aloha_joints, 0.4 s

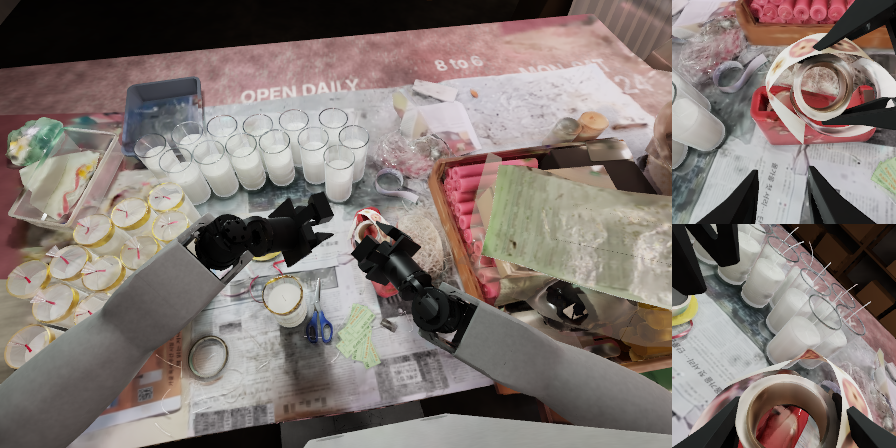R joints 6 -41 42 122 0 -31 -18, 456 -66 205, 89 32 -33, 46 -70 55, 54. L joints 19 48 -46 -118 17 33 31, 465 23 238, 30 -72 -62, -95 -24 -19, 30. Torso joints -184. Base. Head -10 62. Camera 172 48 802, 47 -8 -88, -16 -99 0
[0.329, 0.839, -0.799, -2.063, 0.294, 0.579, 0.539, 0.33, 0.098, -0.708, 0.732, 2.137, 0.004, -0.543, -0.320, 0.61, -0.184, 0.000, 0.000, 0.000, -0.175, 1.081]

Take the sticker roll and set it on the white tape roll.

[0.305, 0.796, -0.789, -2.059, 0.330, 0.575, 0.530, 0.33, 0.093, -0.706, 0.736, 2.135, 0.005, -0.546, -0.311, 0.33, -0.184, 0.000, 0.000, -0.001, -0.175, 1.081]
